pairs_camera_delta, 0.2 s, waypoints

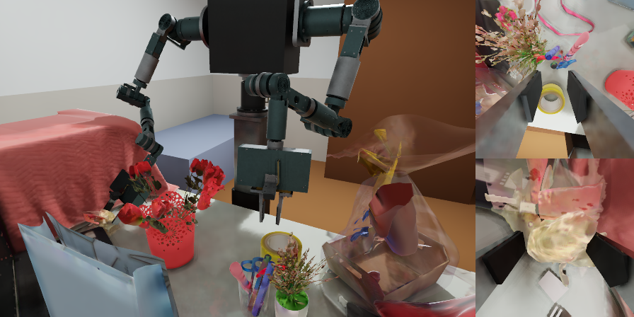R -452 203 1006, -55 83 -13, -72 -39 57, 69. L 72 128 625, -4 98 22, -96 -10 25, 28. Base. Head 0 58. Camera 569, 0 -94 -34

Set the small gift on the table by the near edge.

R: position x=+0 y=+0 z=+0 grip=-5 | L: position x=+0 y=+0 z=+0 grip=-1 | base forward=+0 left=+0 turn_left=+0.0
